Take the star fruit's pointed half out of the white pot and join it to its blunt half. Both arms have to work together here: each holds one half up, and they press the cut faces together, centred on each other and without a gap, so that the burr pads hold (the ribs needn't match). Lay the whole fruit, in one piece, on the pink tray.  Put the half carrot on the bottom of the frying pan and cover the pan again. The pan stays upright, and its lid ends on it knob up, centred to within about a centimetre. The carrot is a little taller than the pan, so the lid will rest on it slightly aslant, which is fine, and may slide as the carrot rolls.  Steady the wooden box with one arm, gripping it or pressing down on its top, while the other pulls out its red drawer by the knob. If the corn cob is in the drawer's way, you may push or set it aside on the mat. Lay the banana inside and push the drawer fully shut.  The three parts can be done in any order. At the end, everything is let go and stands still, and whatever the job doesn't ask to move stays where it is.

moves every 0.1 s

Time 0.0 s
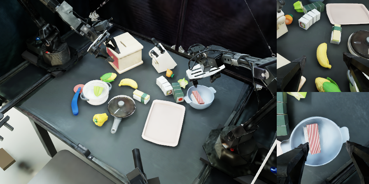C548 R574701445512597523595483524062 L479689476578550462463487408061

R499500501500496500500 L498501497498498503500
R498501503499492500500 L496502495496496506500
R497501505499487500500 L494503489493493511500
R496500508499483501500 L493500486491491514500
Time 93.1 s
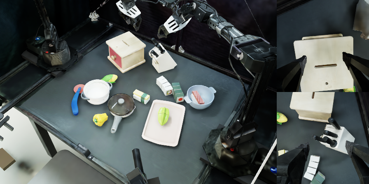C548 R530664486453578540567503574060 L498680522526595516558498419060

L500503498
L499504499
L499504499
L499503500
L499503501
L499502500
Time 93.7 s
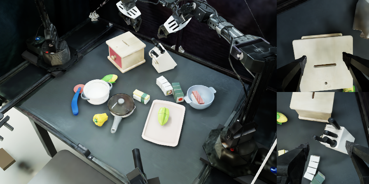C548 R530664486453578540567503574060 L498680521526595516558498419060

L499502501
hold
hold
hold
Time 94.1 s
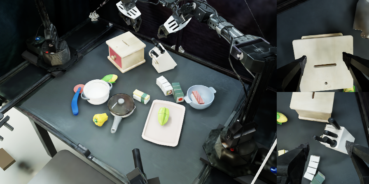C548 R530664486453578540567503574060 L498680521526595516558498419060

hold
hold
hold
hold
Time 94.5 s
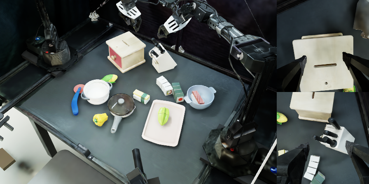C548 R530664486453578540567503574060 L498681521526595516558498419060

hold
hold
hold
hold
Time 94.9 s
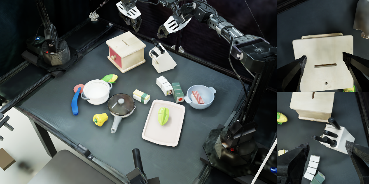C548 R530664486453578540567503574060 L498681521525595516558498419060

done
